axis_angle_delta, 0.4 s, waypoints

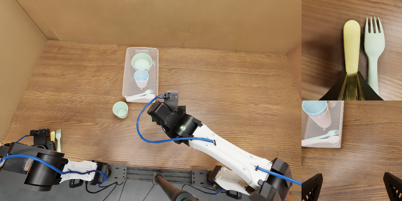R 273 -15 185, 64 5 -77, 8 -100 0, 89. L 101 535 14, 34 10 -93, 25 -97 -1, 14. Camera 29 50 862, 38 1 -92, 6 -100 1

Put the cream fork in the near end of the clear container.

right position: 0.0 0.0 0.0; gripper: 9.0
left position: 8.9 -10.7 8.7; rotation: 0.14 0.15 -0.98 21.8; gripper: 0.0
